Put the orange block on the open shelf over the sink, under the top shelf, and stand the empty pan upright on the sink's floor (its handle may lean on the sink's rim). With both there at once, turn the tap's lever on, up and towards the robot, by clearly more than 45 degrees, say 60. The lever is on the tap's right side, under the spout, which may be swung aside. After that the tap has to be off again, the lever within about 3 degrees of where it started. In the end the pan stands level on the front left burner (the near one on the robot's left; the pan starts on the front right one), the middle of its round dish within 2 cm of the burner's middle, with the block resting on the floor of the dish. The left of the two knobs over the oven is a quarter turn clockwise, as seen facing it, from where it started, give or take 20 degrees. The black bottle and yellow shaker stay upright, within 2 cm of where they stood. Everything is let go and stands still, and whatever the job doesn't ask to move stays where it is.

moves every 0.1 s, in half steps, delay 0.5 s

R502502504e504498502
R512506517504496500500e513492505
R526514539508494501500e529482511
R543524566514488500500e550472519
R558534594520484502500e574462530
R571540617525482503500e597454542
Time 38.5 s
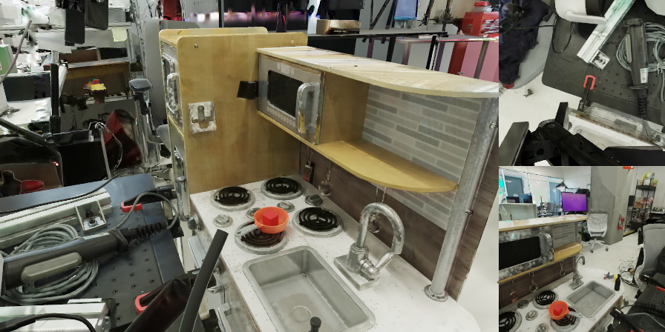C525 R453511352494594467437523575088e351425325

R583548640528482503500e620450553
R595558657533480505500e642450563
R603572670535480504500e659456573
R608584680537482504500e676466582
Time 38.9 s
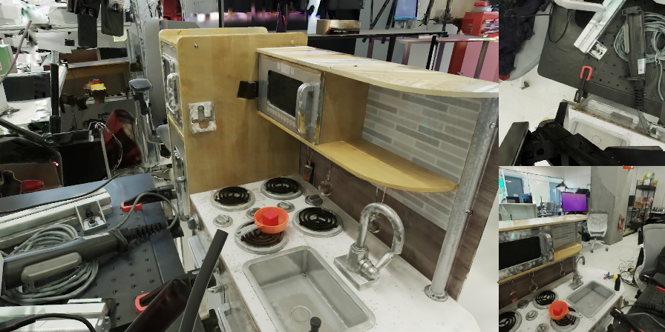C525 R458514359497596472435519573088e356423326

R610598683536486502500e687480591
R612610685536488500500e694496598
R612624679536492498500e696516602
R609636671534496496500e694536606
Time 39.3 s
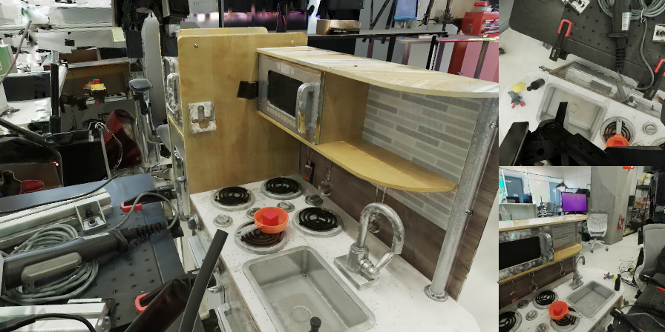C525 R470522379500599488428509569088e370417332

R605648658532500495500e690556606
R601658638529504491500e682574605
R593664621525508489500e672590602
R585670597521512488500e657604598
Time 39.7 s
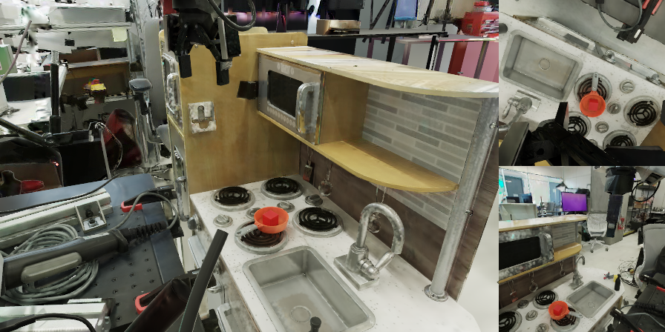C525 R486539408503599510424496565088e397416346

R573670579517514486500e643616591
R563668558512516485500e626622585
R552662539506516485500e609624577
R543652522502516486500e592622569
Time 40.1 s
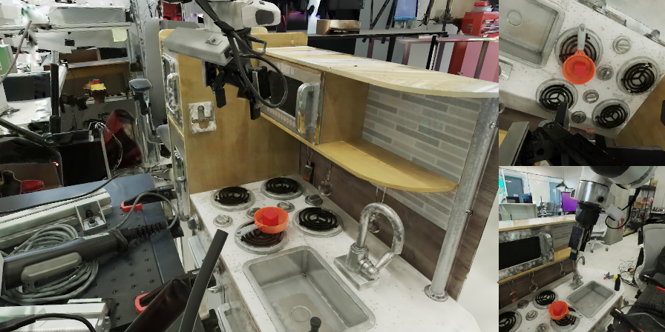C525 R499561427509597524425491566088e421425360

R533638509500514486500e575616558
R526620501500514486500e560606550
R520600498499512488500e546592539
R516576498499508490500e533574531
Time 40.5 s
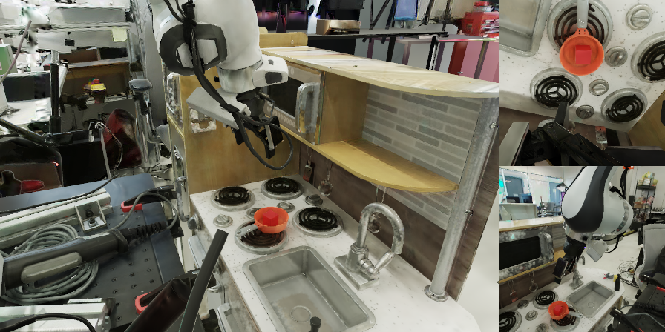C525 R505582433517595528430492571088e436437370

R514550500499506492500e520552522
R515526504499502494500e511532513
R513508509
R513500509
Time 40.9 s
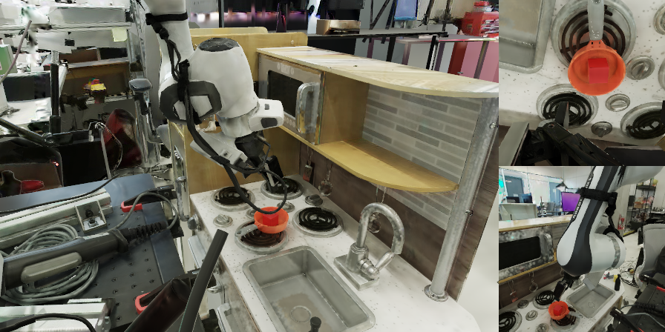C525 R507602431525594525435497576088e446451377

R511496509
R509498505
R507500505
R506500503
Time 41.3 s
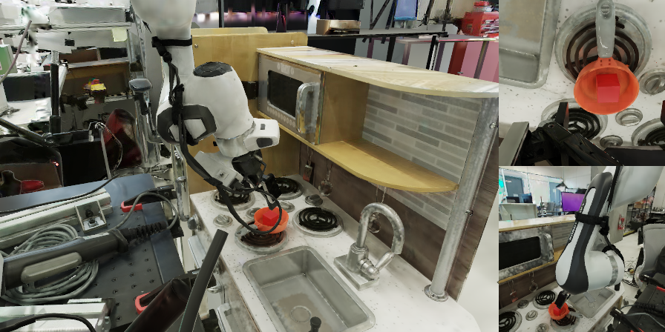C525 R507608430527593524437499577088e449458380

R504502502
R504502500
hold
hold
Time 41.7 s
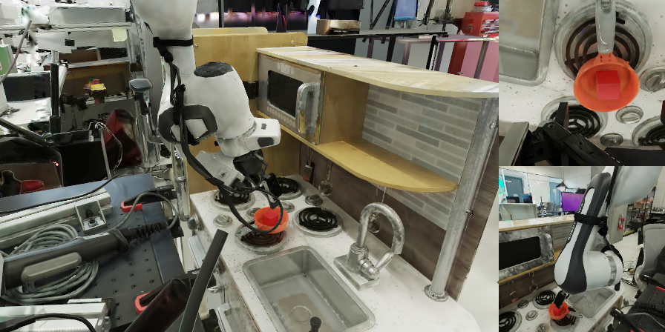C525 R508608431528593524437499577088e449458380

hold
hold
hold
R505516506500498500460
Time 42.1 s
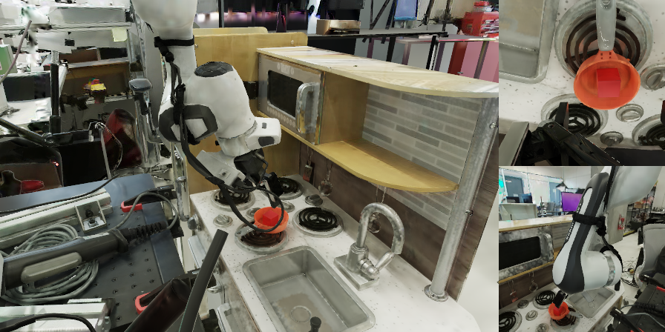C525 R509608431529593524437500577088e449459380

R507532511500498500460
R512552517500496500460
R514562523500494500467
R516560522500494500477
R516554522500494498486
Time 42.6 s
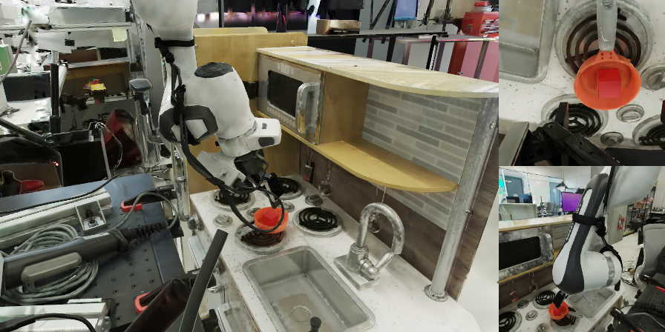C525 R509608432529593524436500577087e450460381

R516544520500494498495
R516536516
R515530512
R513522511
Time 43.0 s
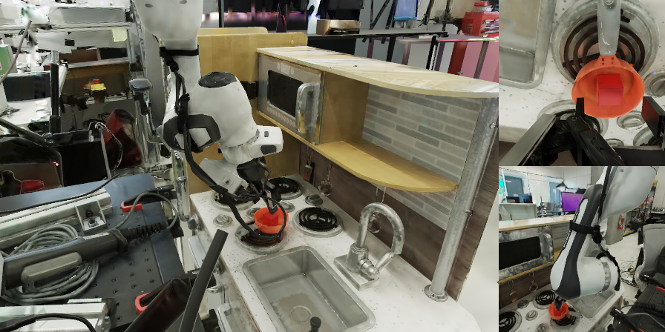C525 R510615433528593524436500576050e452465382

R511520509
R511520509
R509520509
R509520507
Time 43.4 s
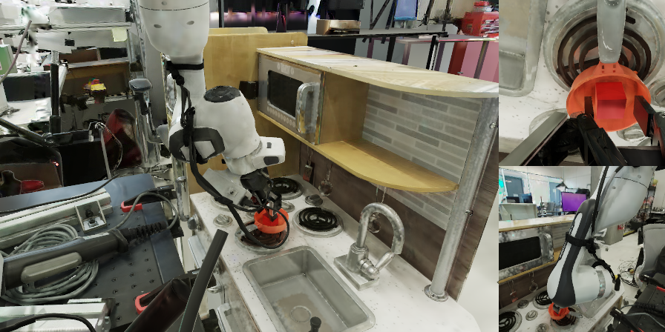C525 R511621435528593524435500576044e453471383

R507514505
R504510504
R504506504
R502502504
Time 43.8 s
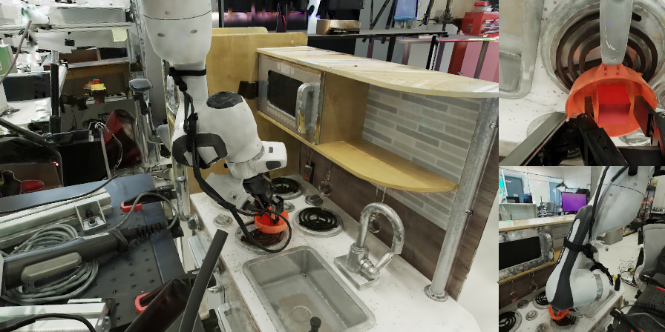C525 R513623436528593525435500576044e454474384

hold
hold
hold
hold
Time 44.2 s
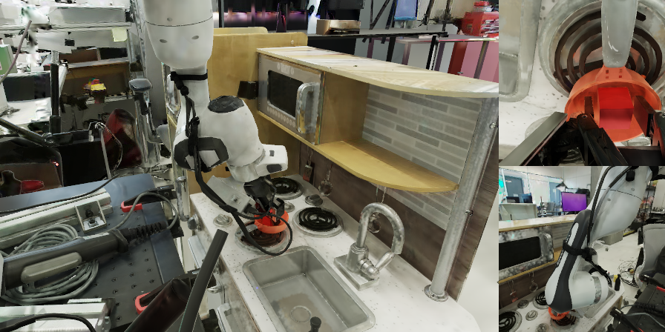C525 R513625437528593525435500576044e454476385

hold
hold
hold
hold
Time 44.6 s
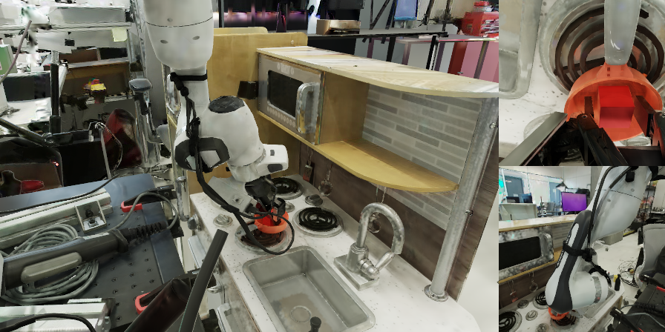C525 R514625437529593525433501574044e454476385

hold
hold
hold
R500500500500500500460
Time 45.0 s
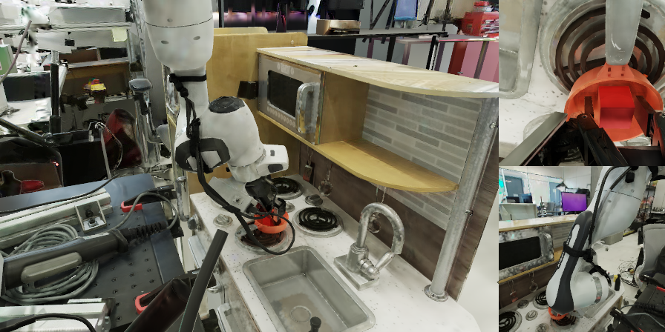C525 R513625437528593525433501575044e454476385

R500500498500500500460
R500500498500500500460
R500500498500500500467
R500500498500500500471
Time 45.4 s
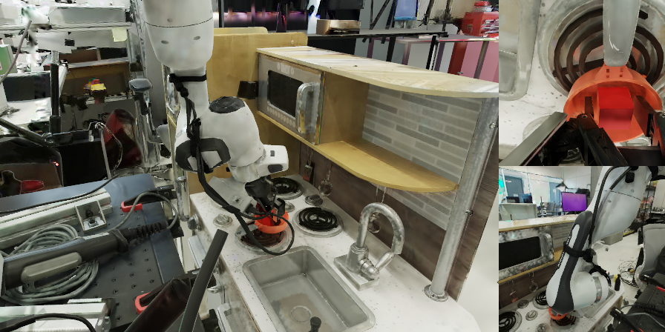C525 R513625437528593525434500575044e454476385

R500500498500500500471
R500500498500500500471
hold
hold
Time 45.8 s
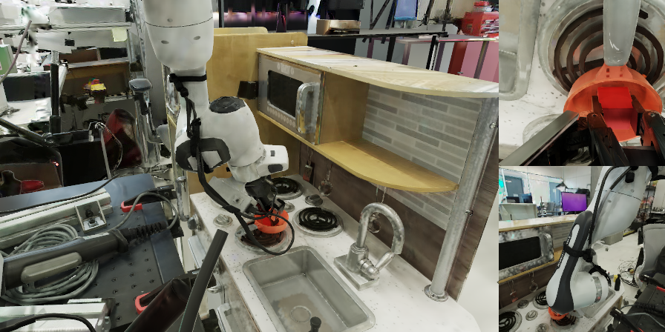C525 R513625437528593525434500575030e454476385

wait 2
R498480498
R498460498
R501422492502502500490
R500388482502504500490
R508360459504510498490
R511346436506514495490
R515340416505518493490
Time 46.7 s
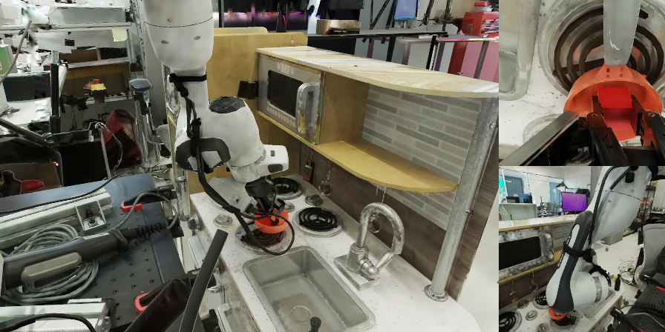C525 R514625437528593525434500575030e454474385

R516342408507520493490
R514342406507522491490
R514344410509522489490
R515346414509522489490
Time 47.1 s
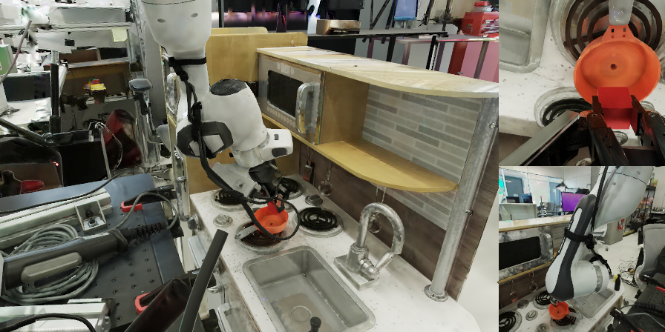C525 R518610435532591526436501577030e452465381

R515348416509522487490
R526360425509522489490
R537372434507520489490
R550408458505514493490
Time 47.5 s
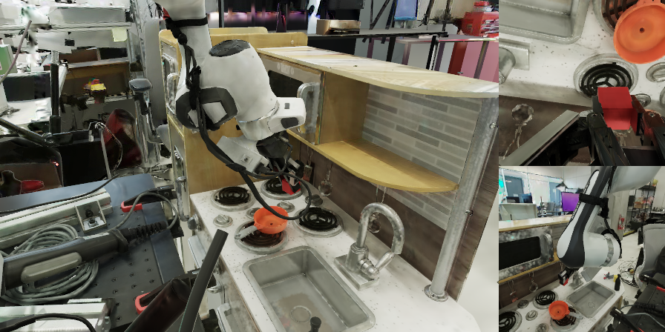C525 R526587421540588526445501584030e447448370

R562440479506510495490
R548468493504506498490
R553488508
R554502516
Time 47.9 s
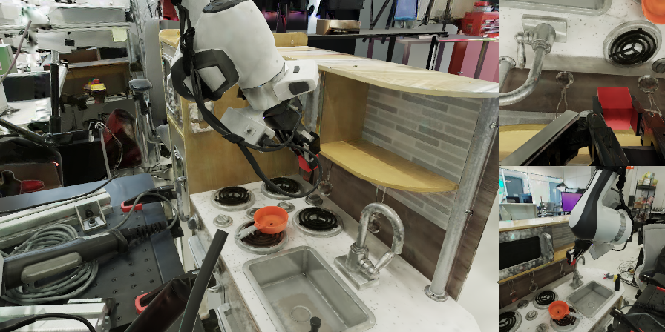C525 R533570412548584525453501588030e442439363

R559508524
R553512524
R547516521
R540518520
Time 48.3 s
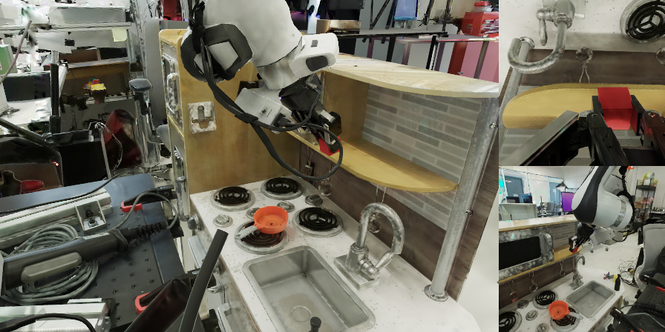C525 R541562408551583524457500590030e440436361

R534518516
R530514515
R524516514
R517516512
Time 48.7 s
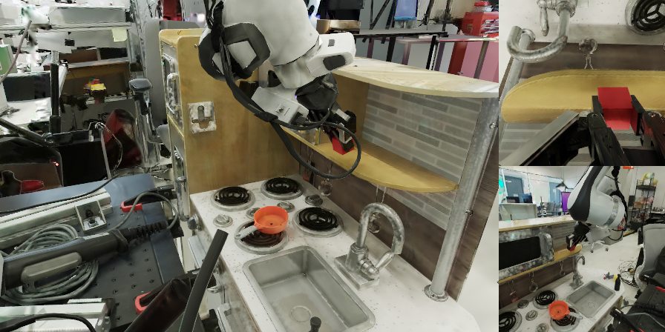C525 R548563409550583524457500590030e442438363

R513518511
R511518511
R509512509
R509506509
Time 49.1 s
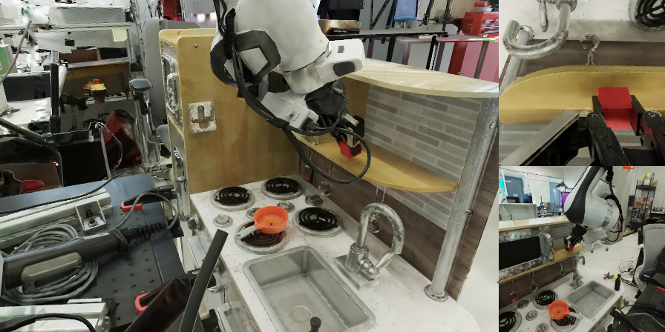C525 R551566410551583524457500590030e445441364

R509500509
R507500509
R507500509
R505500508
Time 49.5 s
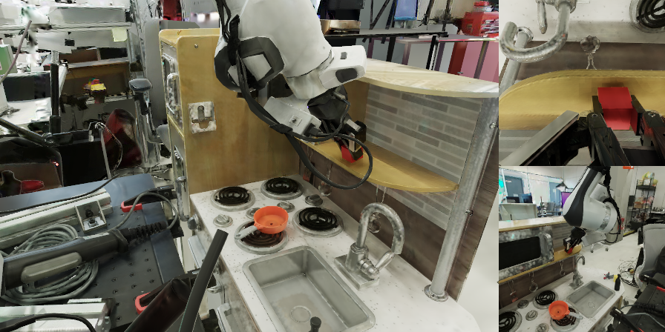C525 R552568411550583524457500590030e446443365

R503500506
R502500504
hold
hold
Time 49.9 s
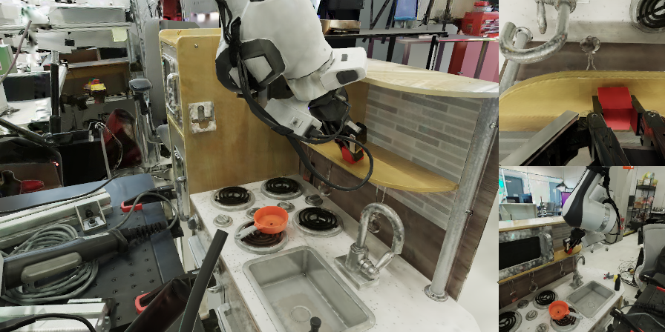C525 R552568411550583524457500590030e446443365

hold
hold
hold
R500500498500500500515
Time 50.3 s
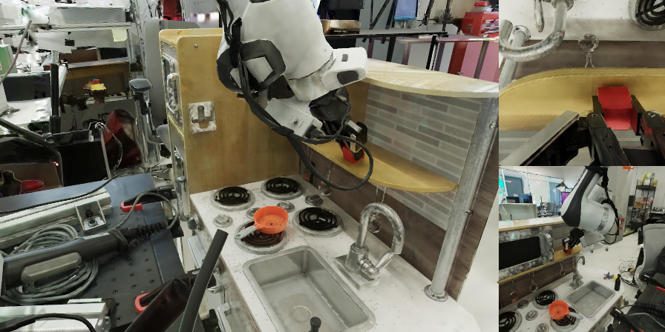C525 R553568412551583524457499591030e447444365

R500500498500500502515
R500500498500500502515
R500500498500500502509
hold
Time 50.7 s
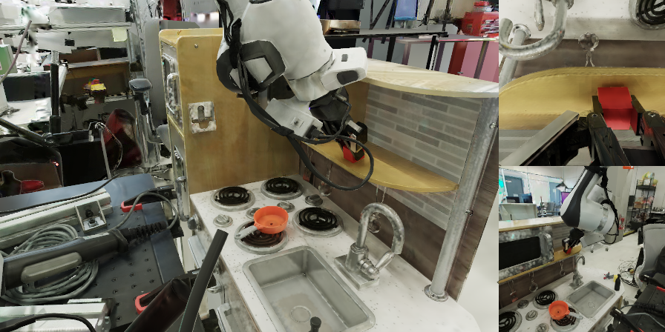C525 R553568412551583524457500590030e447444365

hold
hold
hold
hold
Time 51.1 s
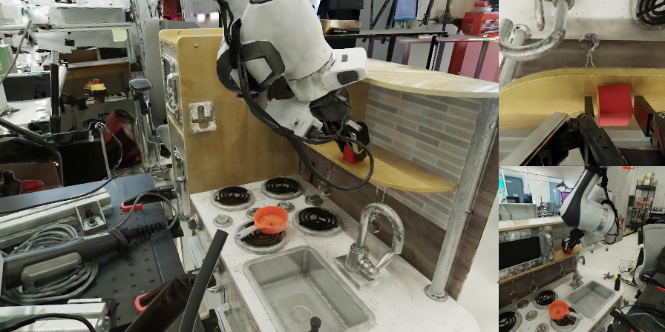C525 R553568412551583524457500590045e447444365

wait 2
R483492492
R468484485
R439476476
R412468467498498502500
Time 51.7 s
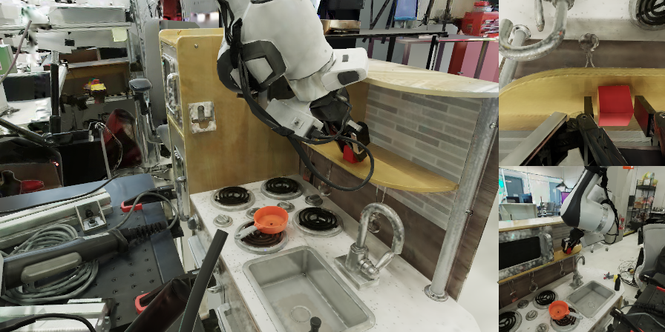C525 R553569412550583524457499590045e447444365

R416468469
R406480472493496507500
R399496479489494511500
R404504484489494513500
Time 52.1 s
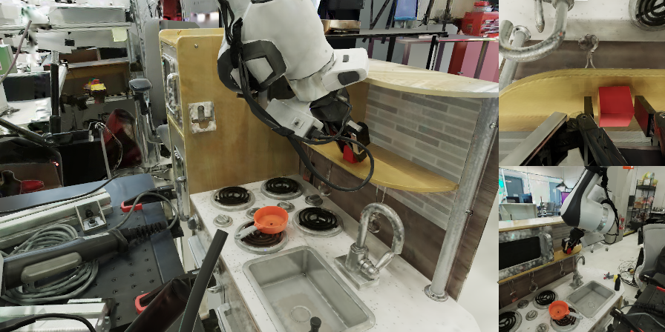C525 R552569411550583525457499590045e446443364

R398516491488490517500
R398522491486490520500
R394530491484488522500
R419518491488494515500
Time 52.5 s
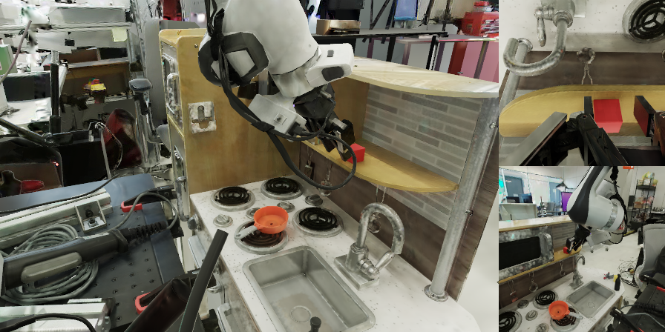C525 R542567408547585524456499590045e442438362

R423526498488494517500
R426536504488492519500
R422550508484490522500
R440538504488492515500
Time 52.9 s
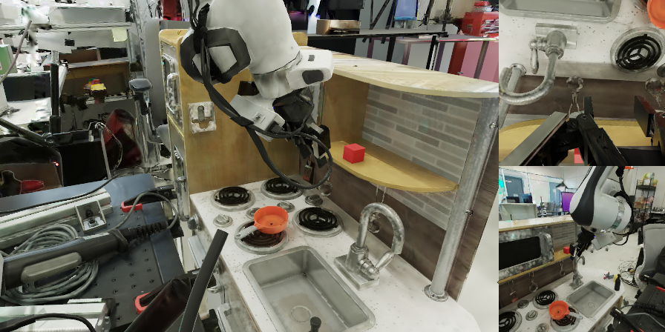C525 R529572408536591521450500587045e437435366

R449550510486492516500
R451562515484490516500
R454574521482490518500
R472560519485492512500
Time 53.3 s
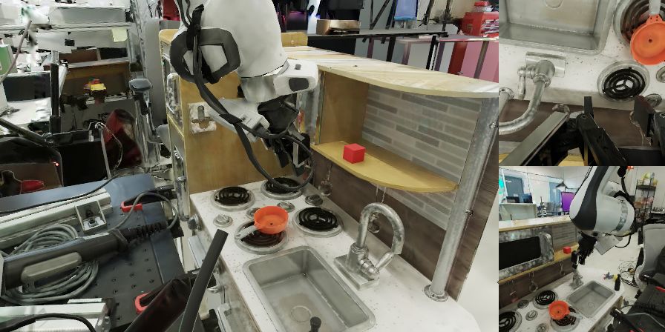C525 R519578410526595518445499584045e433435371

R478564524485492512500
R481570528483490512500
R481572528483490514500
R489560525485494510500
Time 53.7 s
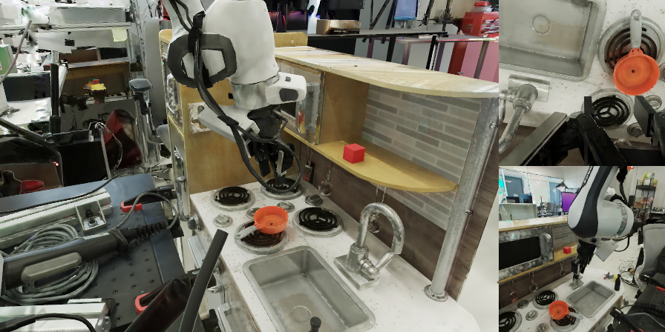C525 R510585413515598513440499580045e432437376

R492556521487494507500
R494548517487496507500
R495542513489496507500
R497536510488496505500
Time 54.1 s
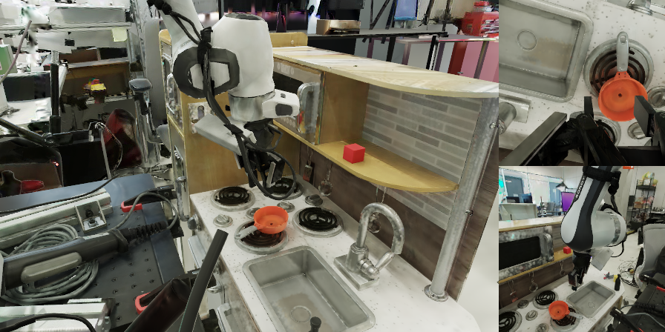C525 R505594417507599508435499576045e433442382

R499530508490498503500
R500524504490500501500
R500522502492500501500
R500520502492500501500
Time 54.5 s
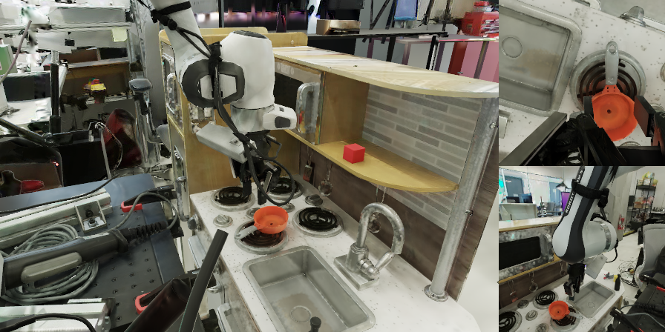C525 R502601421501600504432498573045e435448387

R498520502492500501500
R498520502490500501500
R500516500492500499500
R502512498492502499500
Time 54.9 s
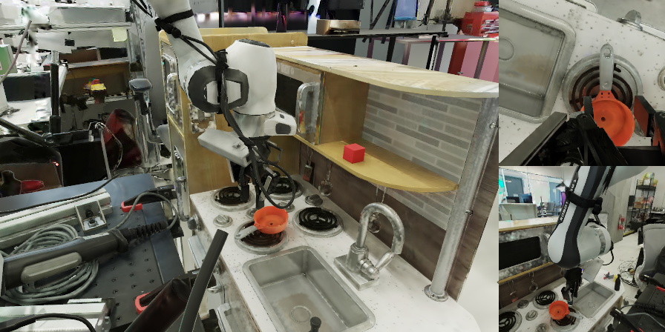C525 R501605423498600502430498571045e436451389

R504508496494502499500
R505506493494502499500
R505504493494502497500
R505504491494502497500
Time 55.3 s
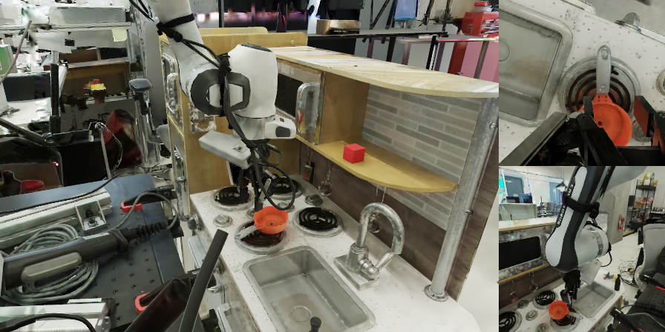C525 R500607424497600500429497570045e436453390

R501504494496502498500
R500504498
hold
hold
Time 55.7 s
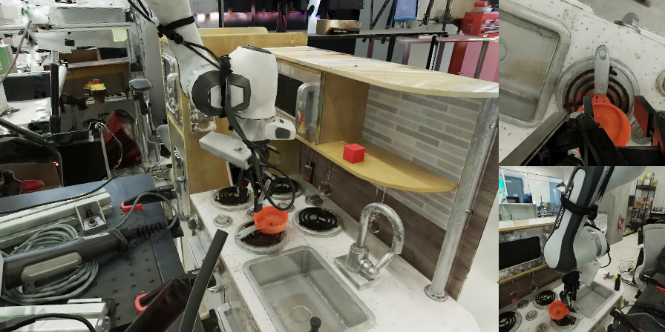C525 R500608424497600499429498570045e436454391

hold
hold
hold
R500512500
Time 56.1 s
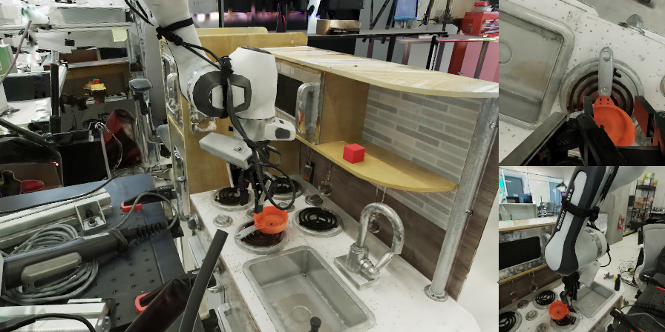C525 R500608423497600498429499571045e436454391

R500526498
R500546498
R500558500
R502556504
R503552508
R503544512506502497500
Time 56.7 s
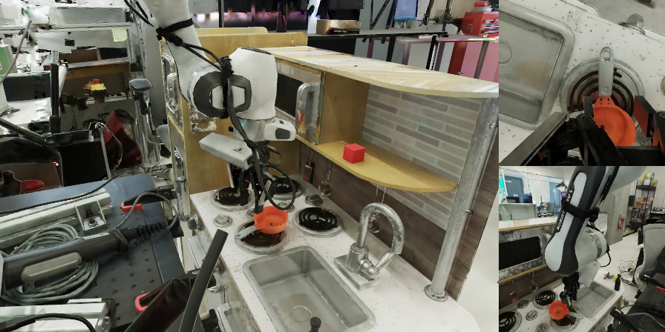C525 R500609423497600497429500571045e437455392

R503536512506504497500
R503530512506504499500
R503526512506504499500
R503520512508504499500
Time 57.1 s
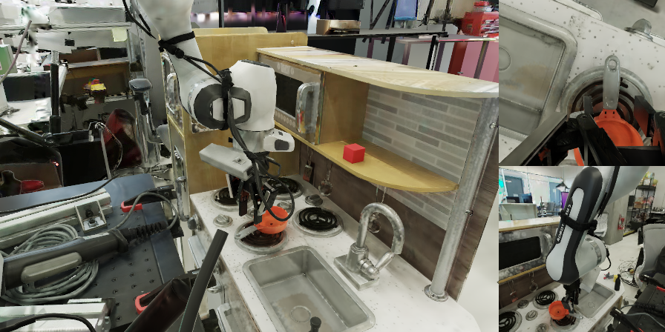C525 R500616422497600495429501570045e438460394

R501520512508504499500
R501520512508504499500
R501520512508504499500
R501516512508502499500
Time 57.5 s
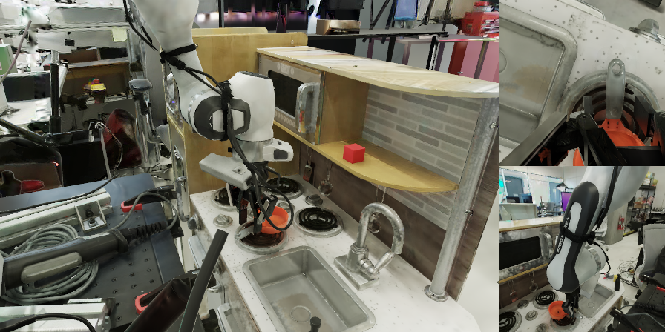C525 R500621422497600494429502570045e439463395

R501512512508502499500
R501508512508504499500
R501504512508504499500
R499504510508504499500
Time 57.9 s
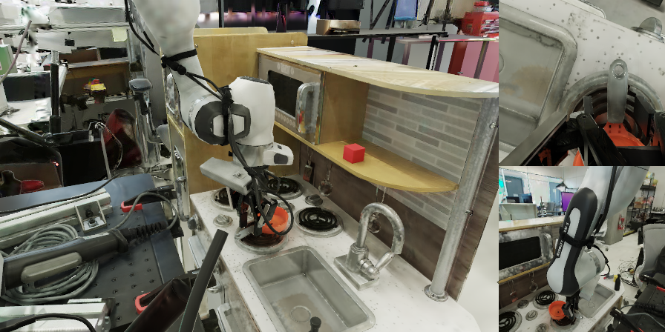C525 R500623422497600494429502570045e440465395

R499502508506502499500
R498502504
hold
hold
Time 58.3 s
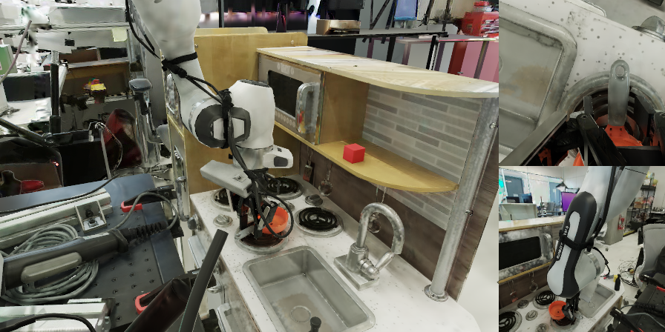C525 R500624422498600495429502571045e441466395

hold
hold
hold
hold
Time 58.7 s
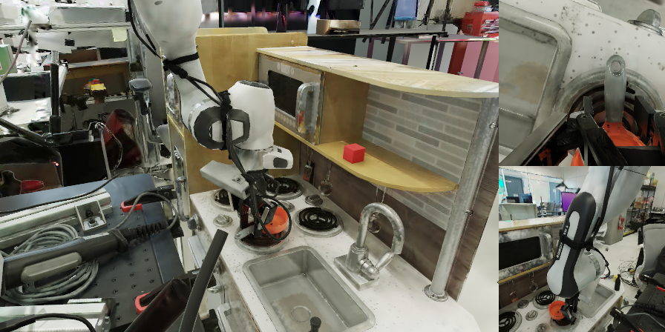C525 R500624423498600498431500572045e441466395

R500500496500500500460
R500500496500500500460
R500500498500500500460
R498498498500500500467
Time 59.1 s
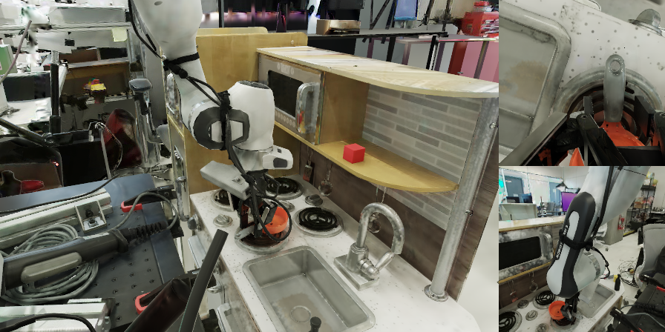C525 R500624423498600498430500571045e442467395

R498498498500500500476
R498498498500500500483
R498498498500500500483
R498498498500500500483
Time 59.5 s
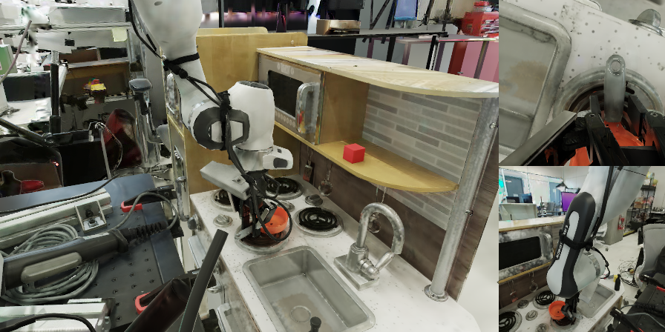C525 R500624423498600498430500571024e442467395

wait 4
R498480498
R498462498
R507450487500492502490
R516442476498486502490
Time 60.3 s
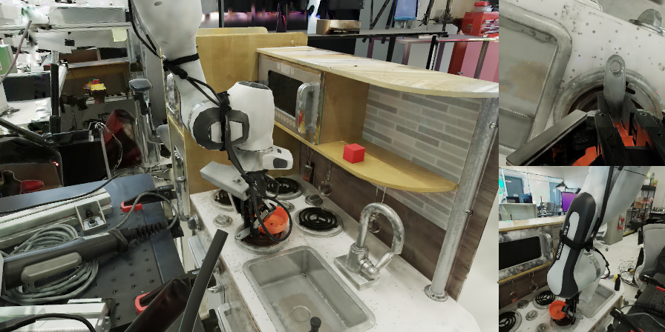C525 R500625423498600498430500571018e441466394

R529454451498472502490
R540468425496462502490
R533482432496466502490
R536492428496462502490
R537496432498458502490
R529496451498464502490
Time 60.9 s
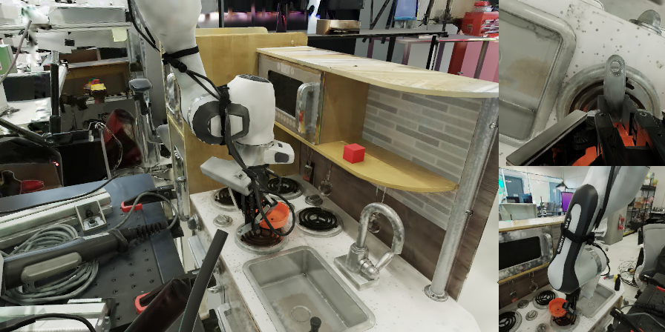C525 R502619422499600499426500567018e442463392

R536496444500460500490
R542496439500456500490
R535496450500462500490
R540496443500460500490
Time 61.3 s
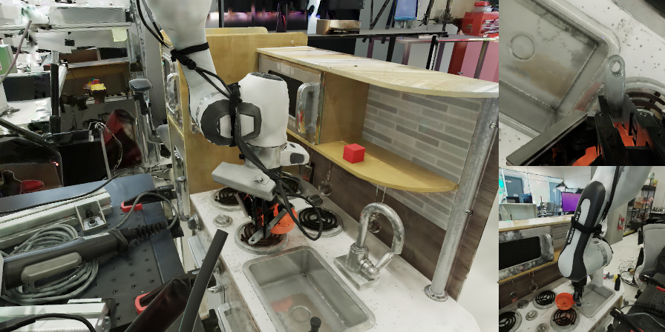C525 R508619410498600497415500552018e446461386

R546498439500456498490
R539498452500464498490
R544500445500462498490
R548502441500456498490
